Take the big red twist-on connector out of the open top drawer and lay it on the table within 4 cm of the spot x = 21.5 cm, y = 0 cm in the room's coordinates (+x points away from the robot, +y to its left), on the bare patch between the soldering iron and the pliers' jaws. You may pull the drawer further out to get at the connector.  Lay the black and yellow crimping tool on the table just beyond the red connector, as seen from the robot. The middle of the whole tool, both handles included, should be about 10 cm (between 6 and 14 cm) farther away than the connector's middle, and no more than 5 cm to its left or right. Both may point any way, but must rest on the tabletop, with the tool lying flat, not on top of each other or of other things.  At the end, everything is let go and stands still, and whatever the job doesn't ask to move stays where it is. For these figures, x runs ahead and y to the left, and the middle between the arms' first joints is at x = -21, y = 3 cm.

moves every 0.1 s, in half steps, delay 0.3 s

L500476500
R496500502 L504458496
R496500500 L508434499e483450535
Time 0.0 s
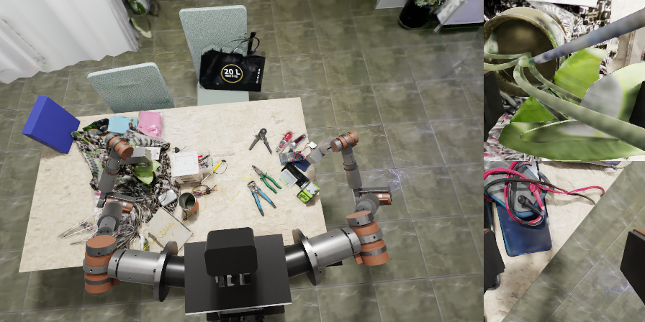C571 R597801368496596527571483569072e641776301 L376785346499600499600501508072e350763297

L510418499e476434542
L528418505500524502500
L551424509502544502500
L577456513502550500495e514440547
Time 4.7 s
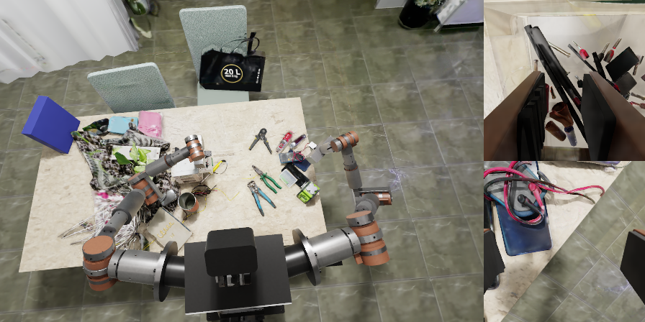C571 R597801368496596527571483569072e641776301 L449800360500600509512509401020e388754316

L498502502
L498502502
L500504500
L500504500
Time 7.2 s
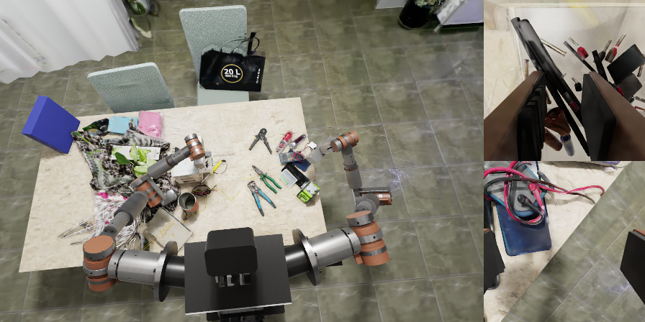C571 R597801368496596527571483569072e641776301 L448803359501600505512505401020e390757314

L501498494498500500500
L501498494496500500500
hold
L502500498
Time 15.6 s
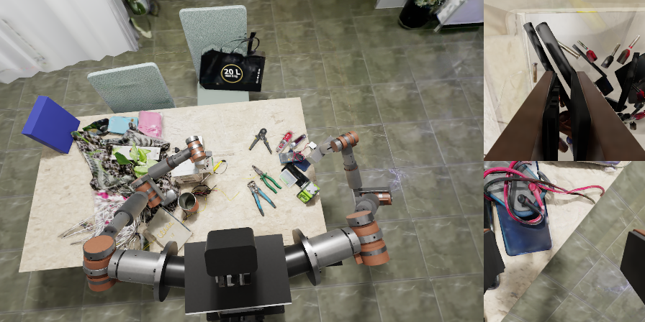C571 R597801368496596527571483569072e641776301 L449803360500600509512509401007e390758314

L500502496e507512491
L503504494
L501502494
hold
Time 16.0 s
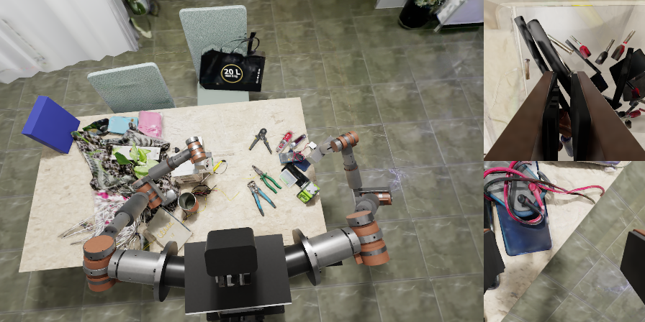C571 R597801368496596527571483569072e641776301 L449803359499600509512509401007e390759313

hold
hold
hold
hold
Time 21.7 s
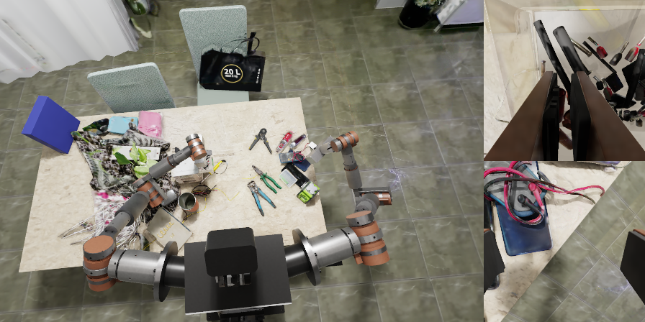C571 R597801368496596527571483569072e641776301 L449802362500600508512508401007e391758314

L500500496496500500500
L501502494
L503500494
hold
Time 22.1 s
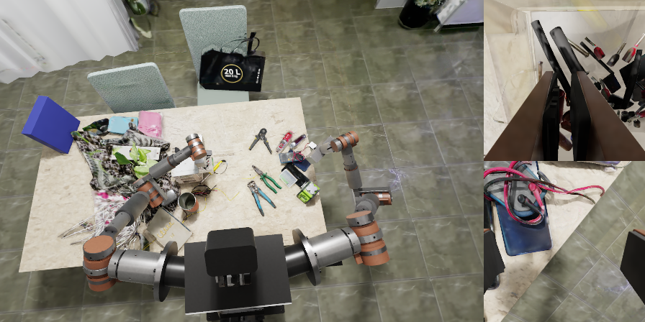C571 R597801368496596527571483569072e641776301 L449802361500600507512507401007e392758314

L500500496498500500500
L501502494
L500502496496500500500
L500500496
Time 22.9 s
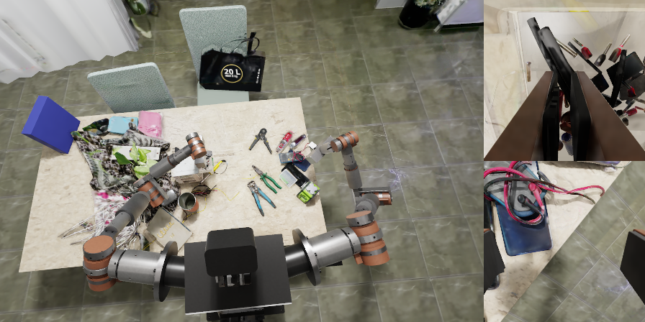C571 R597801368496596527571483569072e641776301 L450802359500600504513504401007e392758314

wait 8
L501500494
L501500490
L501494494
L500488498
L500488504500500500509
L499490510498500500509
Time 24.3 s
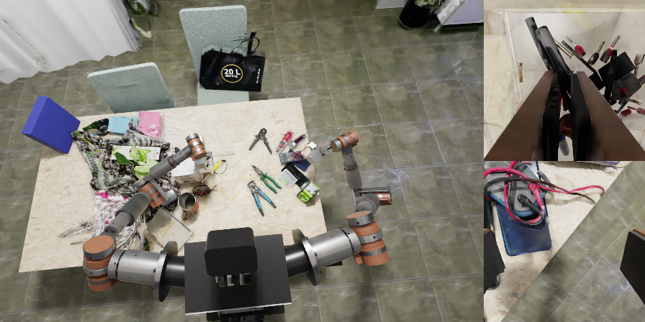C571 R597801368496596527571483569072e641776301 L450802358500600504512504401007e392758314

L497492514
L494494518
L497498510
hold
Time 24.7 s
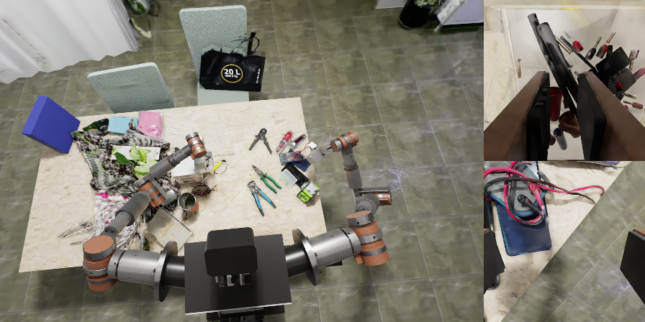C571 R597801368496596527571483569072e641776301 L449801358500600502512502401015e393757314

hold
hold
L500502500
L500504498
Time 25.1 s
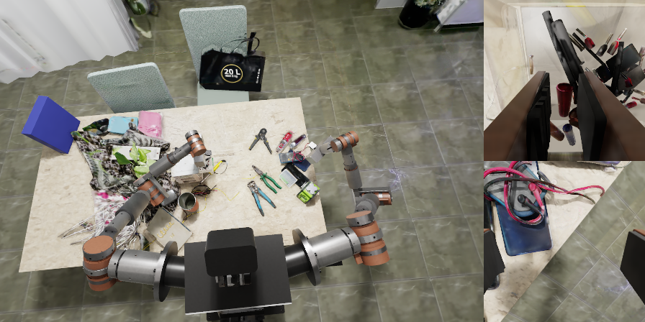C571 R597801368496596527571483569072e641776301 L449801360500600502512502401015e393756315

L500504498
L500504498
L500504498
L500504500
L500504500
L500506498
L500506498
hold
L500502500
L500504500
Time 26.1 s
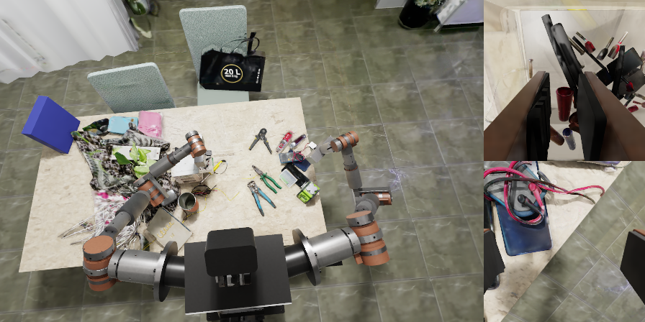C571 R597801368496596527571483569072e641776301 L449802360500600502512502401015e393757315

L500506500
hold
hold
L500504500
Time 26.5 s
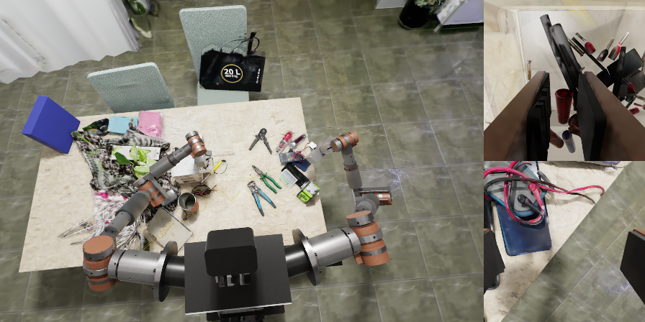C571 R597801368496596527571483569072e641776301 L449802360500600502512502401015e393757315

L500506500
hold
L500504500
L500506500
L500500500
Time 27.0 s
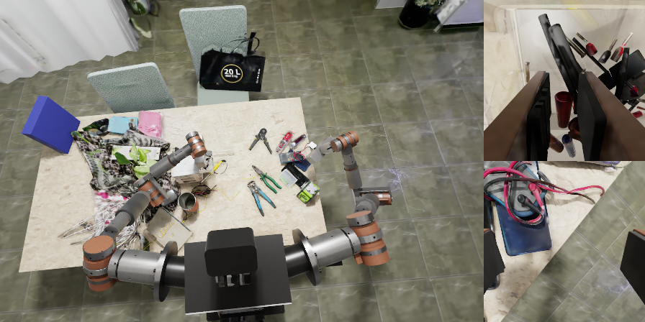C571 R597801368496596527571483569072e641776301 L449803360500600502512502401015e393757314

L500500500
hold
hold
hold
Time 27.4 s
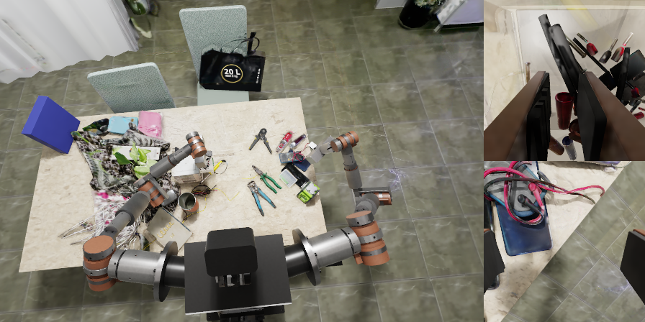C571 R597801368496596527571483569072e641776301 L449803360501600502512502401015e392757314

L500502500500500500492
L500502500500500500492
hold
hold
hold
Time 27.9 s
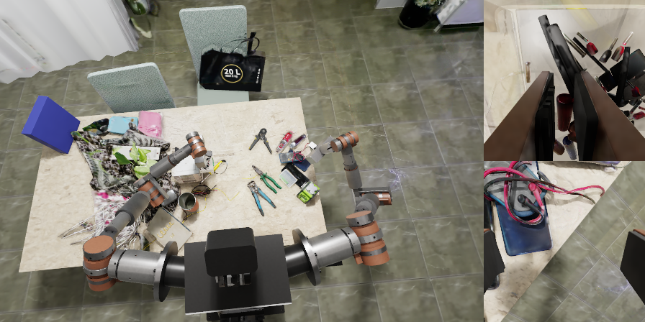C571 R597801368496596527571483569072e641776301 L449803360501600502512502401011e392757314

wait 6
L500492502
L500482504
L506476505
L510474503
L518474502
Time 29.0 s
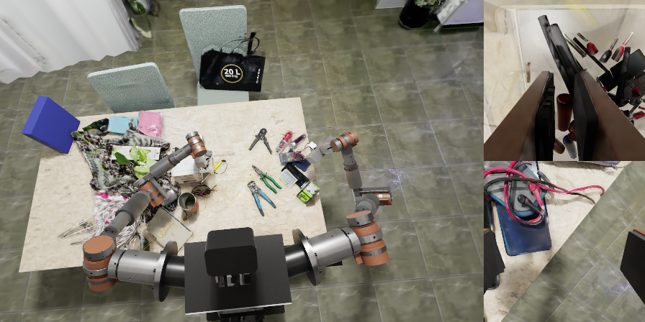C571 R597801368496596527571483569072e641776301 L449803360500600502512502401011e393757315

L524478500
L520460498
L514440497
L547444490
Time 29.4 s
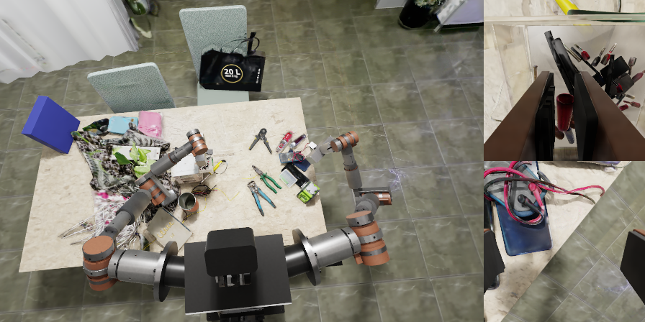C571 R597801368496596527571483569072e641776301 L452798360500600502512502401011e395754316

L582454483
L609478476
L621500473e582460502
L621522471e577464495
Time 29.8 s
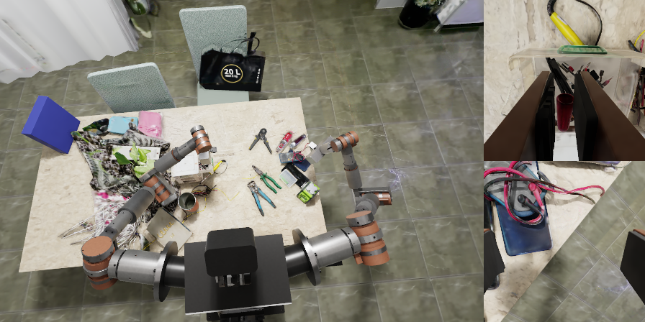C571 R597801368496596527571483569072e641776301 L460787358500600502513502401010e403749319

L613536476
L590568478
L570596482
L541614488
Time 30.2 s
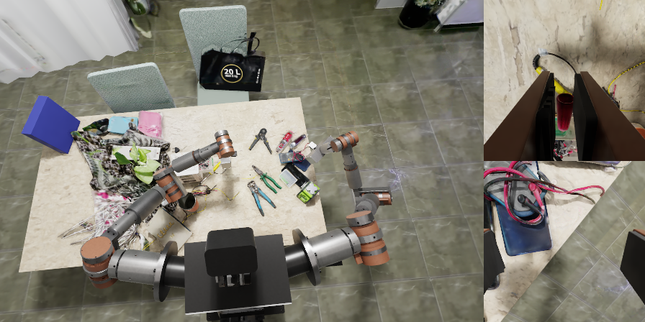C571 R597801368496596527571483569072e641776301 L485789353500600501512501401010e420742318

L521620490
L507606495
L498590498
L496566498
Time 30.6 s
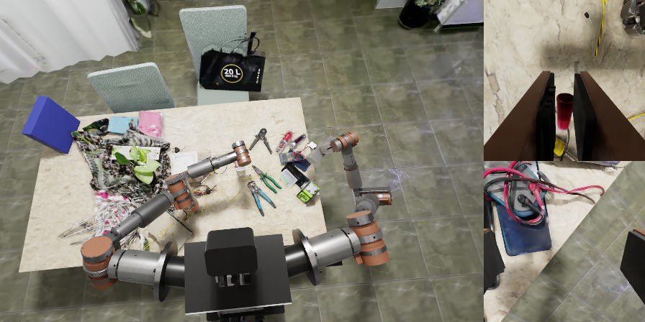C571 R597801368496596527571483569072e641776301 L499809351501600502512502401008e432744312

L496544500
L500500500
L500500500
L502512502
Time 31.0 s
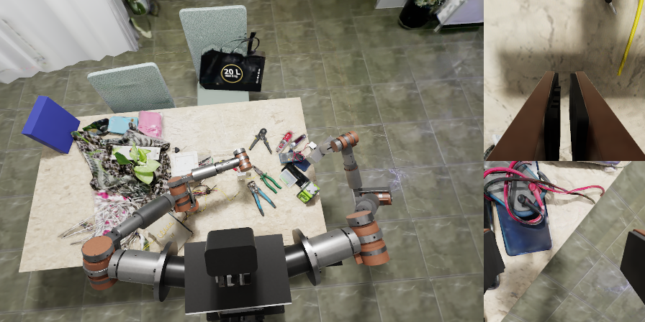C571 R597801368496596527571483569072e641776301 L499827350500600502512502401006e433746310

L500506498
hold
hold
hold
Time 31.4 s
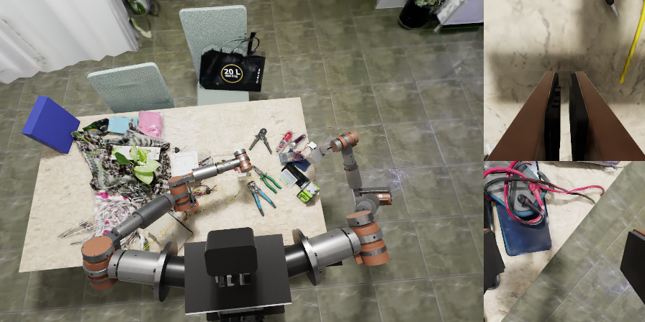C571 R597801368496596527571483569072e641776301 L499828350500600502512502401006e433745310

L498484502500510498511
L496468502500520498511
L493462505500534500515
L489462507500546500512e492508499
L479472510500548500508e484520497
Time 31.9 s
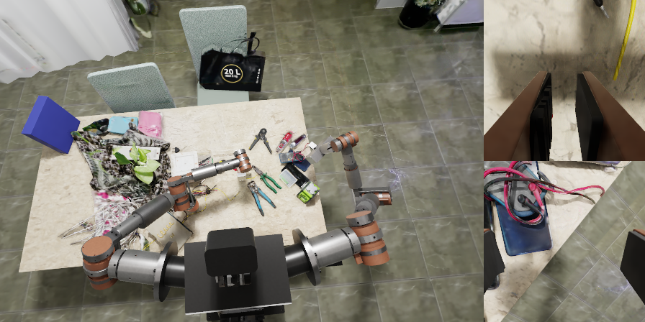C571 R597801368496596527571483569072e641776301 L499826349501600501507501400015e432745311

L473482512498546498506
L469502513498544500500
L468518515500544500500
L481526508500524500500e493526487
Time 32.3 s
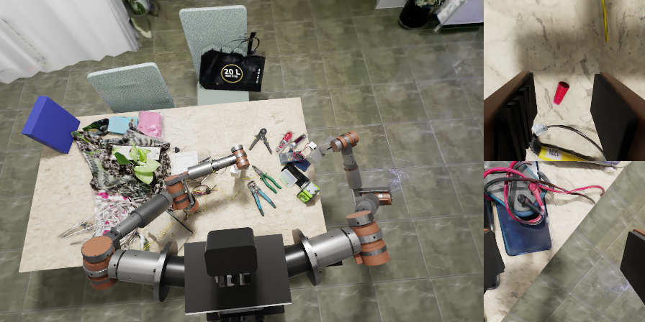C571 R597801368496596527571483569072e641776301 L496818351502600501471502404033e429746312

L492532503e508530477
L501522494
L500506496
hold
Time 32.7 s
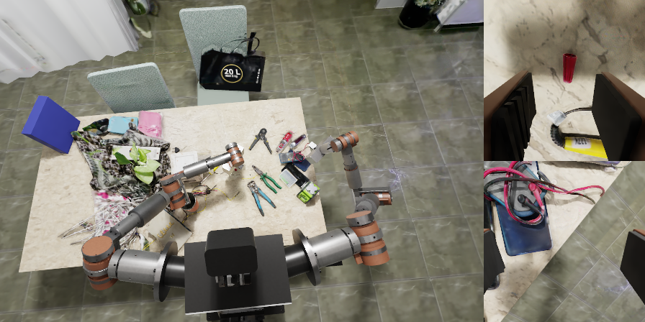C571 R597801368496596527571483569072e641776301 L490822355501600501450502414034e425748313

hold
hold
L500502500500500500491
L500504502500502500491
L502504500
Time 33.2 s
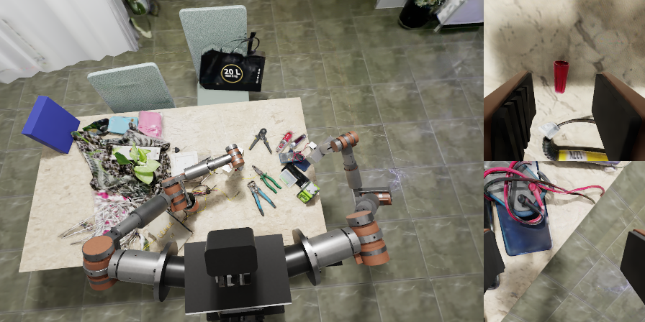C571 R597801368496596527571483569072e641776301 L490824353501600500450501414034e425750311

L502504500502502500500
L502504500502504500500
L502506500e509508491
L502506500500504500500e511508489
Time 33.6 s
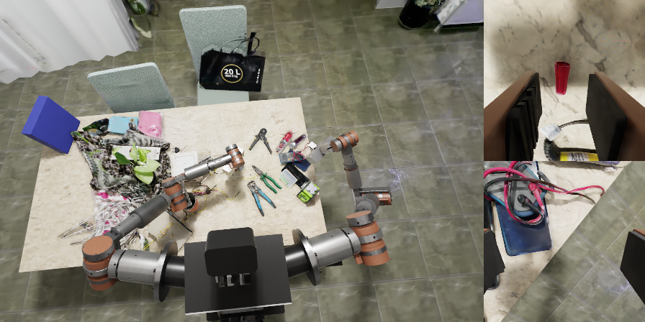C571 R597801368496596527571483569072e641776301 L490825354501600500449501414026e426750311

L502506498
hold
L500502500
L502504498500502500500
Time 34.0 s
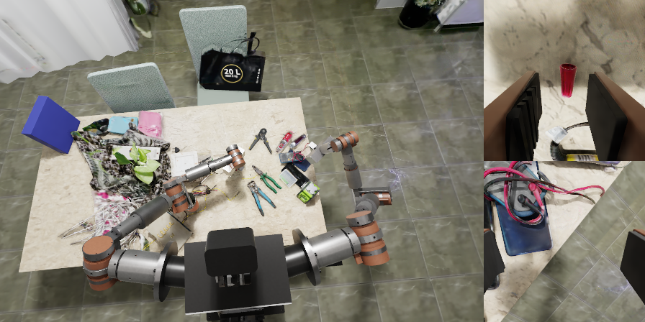C571 R597801368496596527571483569072e641776301 L491825354502600501446502416026e427751310

L502506500
L500506500500502500500
L500504500
L500504500
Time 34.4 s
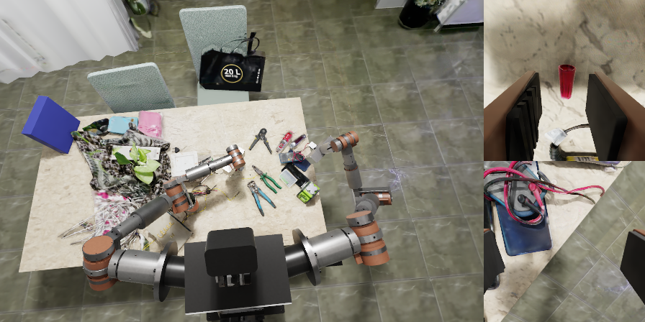C571 R597801368496596527571483569072e641776301 L491826354501600501446502416026e427751310

L500506500500502502500
L502506500
L500504500500502500500
L500504500
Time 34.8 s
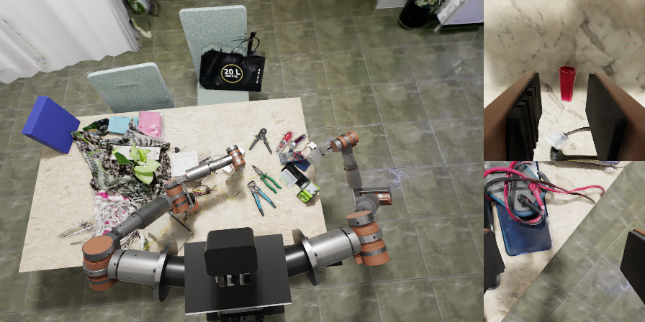C571 R597801368496596527571483569072e641776301 L491827354501600501445501416026e427751310

L500506500
L500506500
L500506500
L500504502
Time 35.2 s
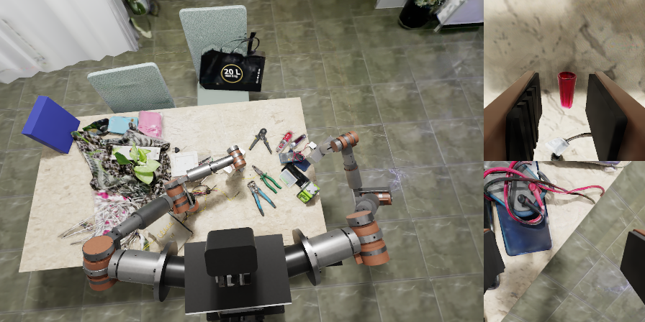C571 R597801368496596527571483569072e641776301 L492828354501600501444501417026e428751309

L500504500
L500506500e505508492
L500506500
L502504500
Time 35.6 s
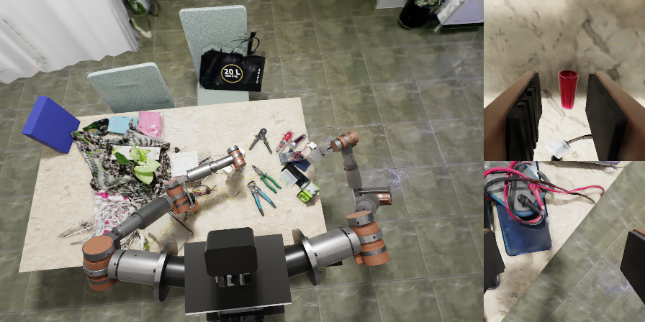C571 R597801368496596527571483569072e641776301 L491829354501600501444501417026e428751309

L500504500
L498506500
L500506500
L500506500
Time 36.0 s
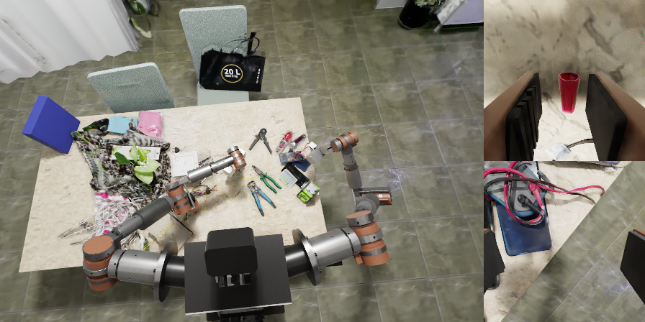C571 R597801368496596527571483569072e641776301 L491830354501600501444501417026e429752308

L500506500
L500500500
L500500500
hold
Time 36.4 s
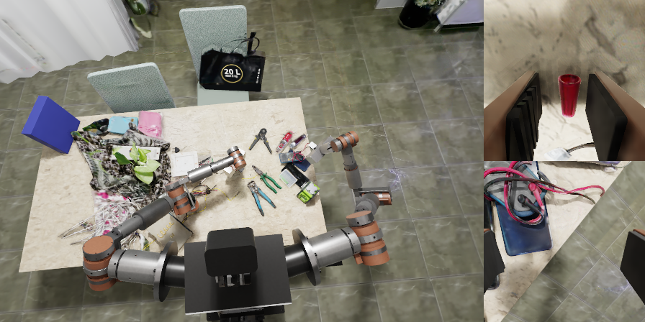C571 R597801368496596527571483569072e641776301 L491831354501600501444501417026e429752308

hold
L500500500500500500482
L500500500500500500482
hold
hold
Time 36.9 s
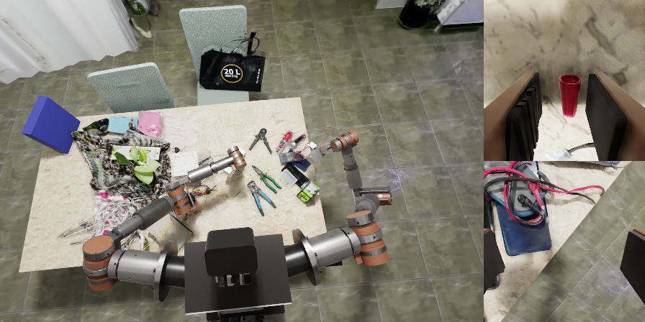C571 R597801368496596527571483569072e641776301 L491831354501600501443502418019e429752308

hold
L500500500500500500505
hold
hold
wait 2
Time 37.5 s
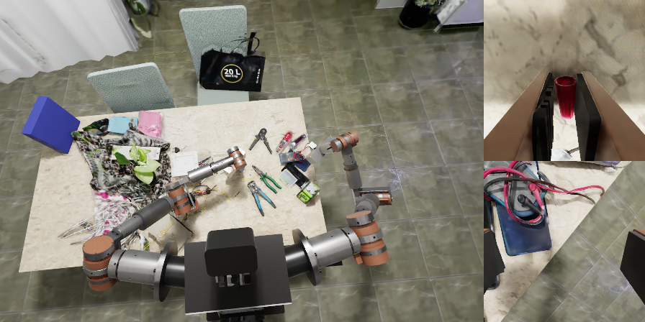C571 R597801368496596527571483569072e641776301 L491831354501600501443502418012e429752308

L500488500500500500490
L500476500
L507470495500500500504
L513470491
L522486484500500500490
L528500477
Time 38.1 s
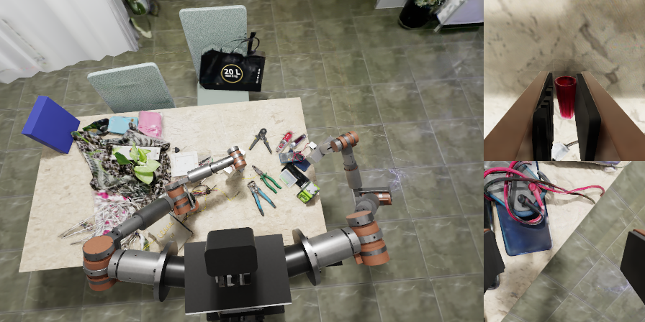C571 R597801368496596527571483569072e641776301 L492828353501600501443501418012e429752308

L520516482500500500504
L509528491
L502524496500500500490
L500518500
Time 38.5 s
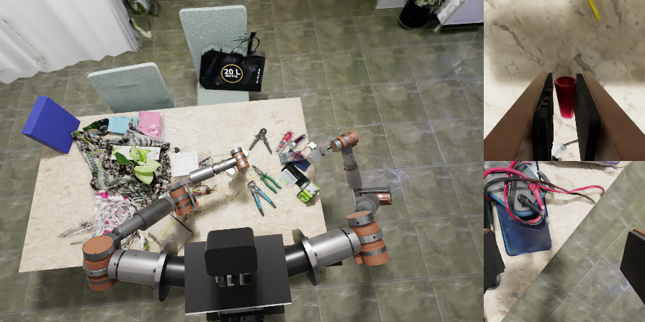C571 R597801368496596527571483569072e641776301 L496826350501600501444502417012e431751308

L500510500500500500504
hold
L500500500500502500490
hold
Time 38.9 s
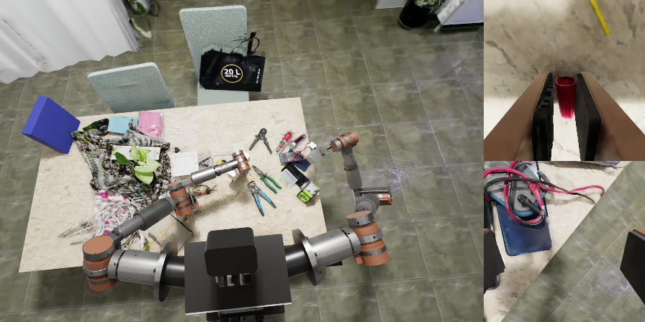C571 R597801368496596527571483569072e641776301 L497830350501600501444502417012e432751307

L498500500500500500504
L498502500
L500502500500500500515
L500500500500500500516
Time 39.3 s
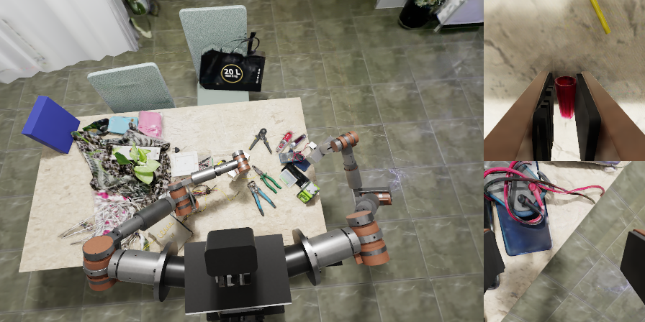C571 R597801368496596527571483569072e641776301 L497831350501600501444502417012e432751307

L500500500500500500505
hold
hold
hold
